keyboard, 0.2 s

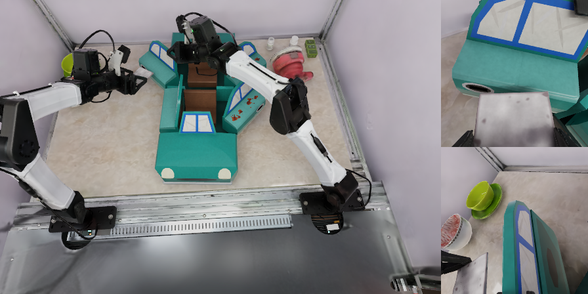R -170 640 658, -80 42 42, 59 58 56, 15. L -298 690 594, 55 54 64, 81 -15 -57, 69. Camera 829, 0 91 42, 100 0 0

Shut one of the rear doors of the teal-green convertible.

R> x6 L> a1 w2 x12
